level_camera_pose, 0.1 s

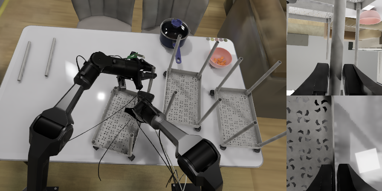R 65 858 357, 6 97 23, 96 1 -28, 2. L 83 652 458, 90 40 15, -17 1 99, 13. Camera 919, 7 88 48, 100 -8 0
R516714339506597523596501472002 L521663364590540515483501599013

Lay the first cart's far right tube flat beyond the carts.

R517716339509598520596497472000 L520662365590540516483500599000
